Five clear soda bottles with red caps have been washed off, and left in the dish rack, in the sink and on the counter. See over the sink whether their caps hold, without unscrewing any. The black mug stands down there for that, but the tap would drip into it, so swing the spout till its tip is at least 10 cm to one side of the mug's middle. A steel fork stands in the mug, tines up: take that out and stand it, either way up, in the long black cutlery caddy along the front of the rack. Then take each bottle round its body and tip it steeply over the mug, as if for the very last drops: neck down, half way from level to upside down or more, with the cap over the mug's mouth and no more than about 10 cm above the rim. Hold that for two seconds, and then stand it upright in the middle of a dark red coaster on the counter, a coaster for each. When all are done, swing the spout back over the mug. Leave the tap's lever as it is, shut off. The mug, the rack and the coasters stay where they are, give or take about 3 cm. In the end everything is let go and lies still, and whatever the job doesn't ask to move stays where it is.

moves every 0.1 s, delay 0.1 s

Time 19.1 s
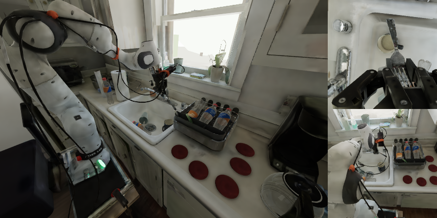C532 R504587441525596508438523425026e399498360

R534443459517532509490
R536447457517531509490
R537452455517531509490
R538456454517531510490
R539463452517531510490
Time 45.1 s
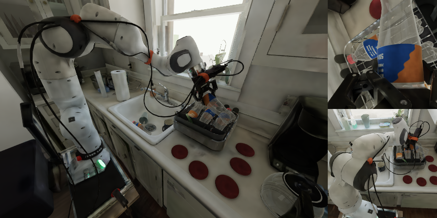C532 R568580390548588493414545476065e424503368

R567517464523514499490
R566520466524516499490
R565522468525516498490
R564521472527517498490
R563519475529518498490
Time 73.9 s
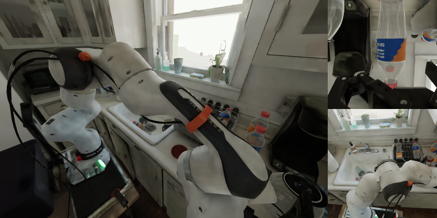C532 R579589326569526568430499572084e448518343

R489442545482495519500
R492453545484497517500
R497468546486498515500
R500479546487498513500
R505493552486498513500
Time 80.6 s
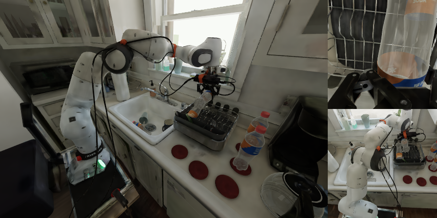C532 R565589426508600500419506559065e447521388

R402507513477501517490
R404518513476500517490
R409531509475500517490
R414540505474500516490
R423551499473500515490
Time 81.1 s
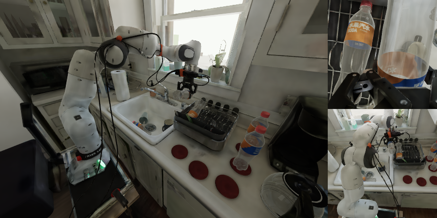C532 R531597438485596475416501554065e440520396

R431559495472500513490
R441564490473499512490
R448565486474499511490
R459556484477499509490
R468546483479499506490
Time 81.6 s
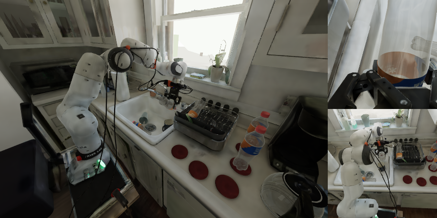C532 R506624441469581450413497549065e440527406

R479528483483500503490
R487513484487500501490
R495498486490501499490
R501489487492502497490
R503485488493502496490
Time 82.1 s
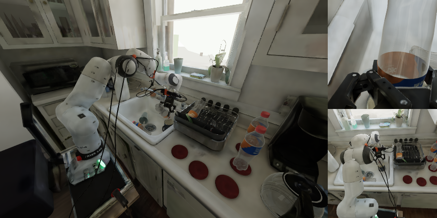C532 R499636439465573441412496547065e441534412

R504484489494502496490
R504485489494502496490
R504485489494502496490
R503486491495502497490
R502490494497501498490
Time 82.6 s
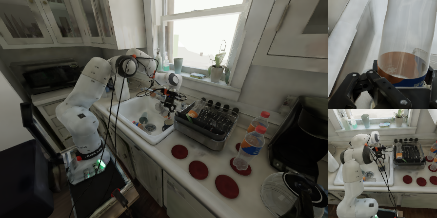C532 R500634437466571438412500548065e441534412

R501494496
R500497498
hold
hold
R499502500
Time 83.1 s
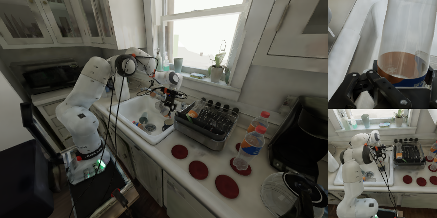C532 R500632437467571438413502549065e441533412

R499502500
R499502499
R499502499
R499502499
R500502499
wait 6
R502496500502500500490
R504491500503500499490
R510477498506501499490
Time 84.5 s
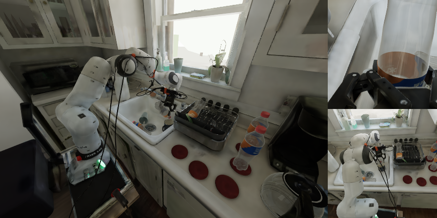C532 R500632436466570437413502549065e441532411

R515464496510501498490
R523444492515501497490
R528430488519502496490
R533420480523502495490
R534417475526502494490
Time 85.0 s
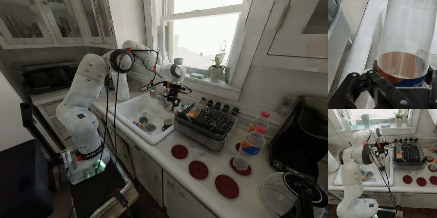C532 R508617434469578446414501550065e439526405

R536422468528501493490
R537427463529501493490
R538436456529500492490
R540442452529500491490
R541449448529499490490
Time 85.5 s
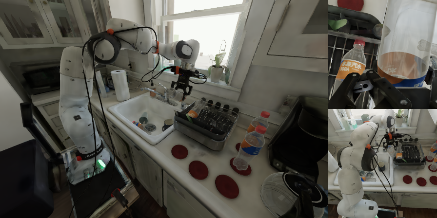C532 R526585417478595476415493551065e434511385

R541452446529499488490
R541456444528499487490
R541458442528499485490
R541461441527499483490
R542463440527500482490
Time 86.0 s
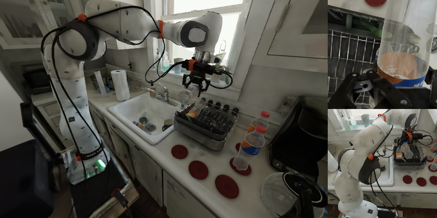C532 R542568392494599508414490550065e429505370

R543467439527500480490
R544470439526501478490
R545478441526501477490
R545483443525502476490
R544493448525503476490
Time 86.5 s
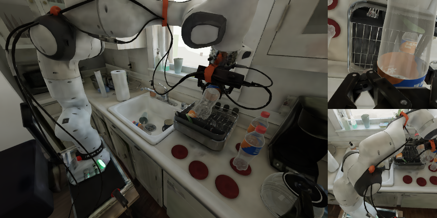C532 R557558366519590540414495551065e427503360

R545500451524504475490
R543510457523505476490
R542518462522507477490
R538524466522508477490
R534526468522509478490
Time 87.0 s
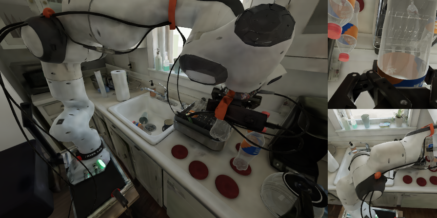C532 R569561349545564562419501558065e431505355

R527527468522510478490
R522527466521512478490
R516526464520513477490
R511524463520514476490
R505522460520515475490
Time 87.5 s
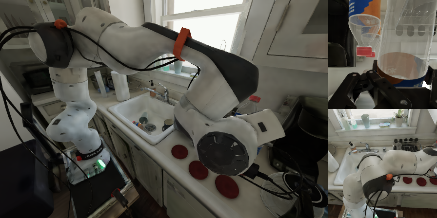C532 R576574336568532566430501571065e437509351

R501520456520515473490
R496519452518515473490
R492519449516514474490
R494525461511511479490
R498530474507507483490
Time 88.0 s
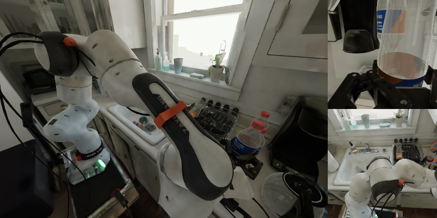C532 R573586319584497554445499584065e444514345

R503530488503504487490
R506526496501502490490
R507519498500501492490
R507512497499500493490
R507505494499500493490
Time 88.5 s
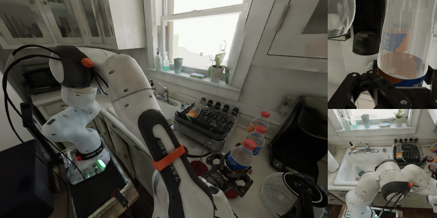C532 R571599318585491552448499585065e451521342

R507500493499500493490
R508498492499501493490
R509497492499501494490
R509496493499501494490
R509496493499501494490
